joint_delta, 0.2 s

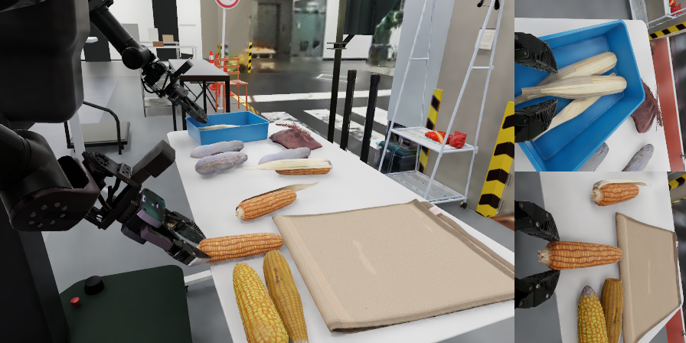R joints 54 -71 18 -126 -60 -19 -38, 250 -319 22, 73 1 -69, -7 -99 -8, 43. L joints -62 99 -110 -106 74 -7 -2, 371 467 69, 68 -20 -70, -28 -96 -1, 41. Camera 189 -874 426, 26 88 -40, 96 -28 0

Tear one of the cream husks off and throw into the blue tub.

R500499500500500500500487 L500500500500500500500501
